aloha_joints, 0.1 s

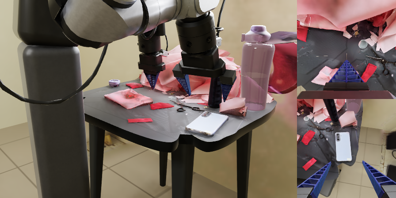R joints 6 -37 5 -128 -36 76 -92, 311 -254 120, 44 21 -87, 42 -91 0, 102. L joints -44 32 -52 -89 36 85 9, 373 135 50, 19 9 -98, 41 -91 0, 1. Camera -194 -793 330, 48 82 -29, 86 -51 0
[-0.761, 0.556, -0.905, -1.560, 0.621, 1.480, 0.152, 0.01, 0.110, -0.650, 0.082, -2.240, -0.629, 1.325, -1.604, 0.99]

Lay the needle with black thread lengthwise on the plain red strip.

[-0.762, 0.556, -0.905, -1.566, 0.623, 1.482, 0.151, 0.00, 0.110, -0.650, 0.082, -2.240, -0.629, 1.325, -1.604, 1.00]
